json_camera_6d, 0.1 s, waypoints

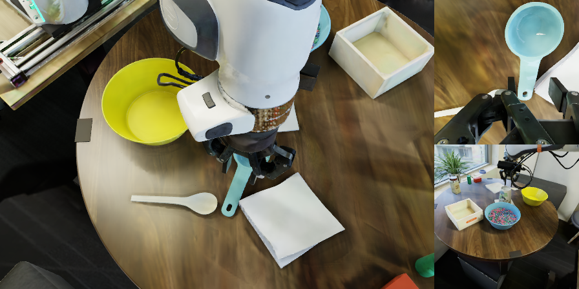R 37 41 598, -4 53 85, 91 36 -18, 43. Camera 615, 0 -45 -89
{"arm": {"position": [0.037, 0.041, 0.598], "rotation": [0.402, -0.768, 0.498, 0.915, 0.361, -0.181], "gripper": 0.043}}

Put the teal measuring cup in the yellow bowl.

{"arm": {"position": [0.037, 0.046, 0.600], "rotation": [0.401, -0.775, 0.488, 0.915, 0.359, -0.182], "gripper": 0.044}}
